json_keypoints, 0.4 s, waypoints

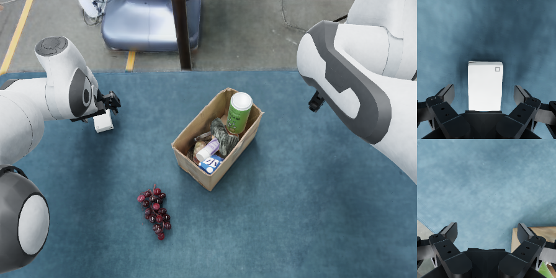R 639 -306 239, 0 0 -100, -76 64 0, 85. L 675 317 34, 0 1 -100, -32 95 1, 85. Camera 243 -35 885, 39 1 -92, 3 -100 0
{"right": {"points": [639.1, -305.9, 359.1, 679.1, -339.8, 239.2, 599.0, -272.3, 239.1]}, "left": {"points": [675.7, 316.2, 153.5, 658.9, 366.6, 33.8, 692.1, 267.1, 33.3]}}

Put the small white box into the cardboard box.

{"right": {"points": [640.2, -306.6, 359.5, 679.7, -340.7, 239.4, 599.6, -272.9, 239.7]}, "left": {"points": [676.1, 316.1, 153.8, 659.2, 366.3, 34.0, 692.5, 266.8, 33.6]}}
